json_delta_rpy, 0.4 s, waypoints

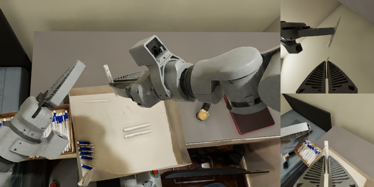R 610 -30 322, 36 48 -80, 66 -74 -15, 8. L 631 58 389, 69 -68 25, 55 27 -79, 4. Camera 372 27 881, 34 -19 -92, -14 -98 15

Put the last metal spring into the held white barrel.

{"right": {"grip": 0.04}, "left": {"position": {"x": 13.4, "y": -18.2, "z": 13.8}, "rotation": {"roll": -10.2, "pitch": -0.2, "yaw": 2.3}, "grip": 0.02}}
